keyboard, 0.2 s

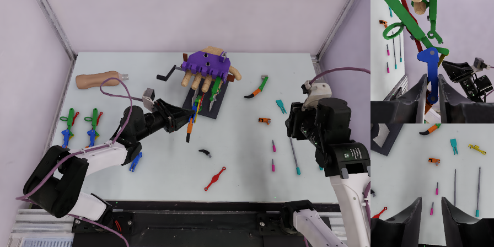R 308 690 411, -6 55 83, 100 0 7, 27. L 3 739 474, 82 5 57, 2 -100 5, 14. Camera 958, -1 86 51, 100 1 0

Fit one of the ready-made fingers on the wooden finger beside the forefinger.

L> a8 f3 s11 i1 j1 x14
